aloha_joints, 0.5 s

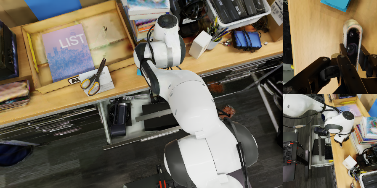R joints 18 36 -20 -91 13 126 79, 699 20 365, 1 0 -100, 100 8 1, 21. Camera 268 210 1340, 29 -6 -95, -23 -97 0
[0.318, 0.632, -0.351, -1.581, 0.228, 2.201, 1.379, 0.24]

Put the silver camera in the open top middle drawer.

[0.357, 0.411, -0.321, -1.763, 0.127, 2.179, 1.145, 0.00]
